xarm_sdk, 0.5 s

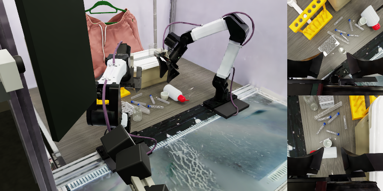R 227 -101 118, 3 72 -69, 100 -7 -2, 63. L 164 172 166, 56 -44 -70, -62 -79 1, 87. Camera -684 659 723, 71 -48 -52, -57 -82 0
right.set_servo_cartesian([227.3, -101.0, 118.3, -178.1, -46.2, 84.7])
right.set_gripper_position(615)
left.set_servo_cartesian([164.4, 172.2, 166.5, 179.6, -45.3, -37.8])
left.set_gripper_position(846)

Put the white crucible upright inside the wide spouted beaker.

right.set_servo_cartesian([206.7, -87.5, 87.5, -180.7, -44.3, 89.4])
right.set_gripper_position(605)
left.set_servo_cartesian([164.4, 172.4, 166.7, 179.6, -45.3, -37.8])
left.set_gripper_position(850)
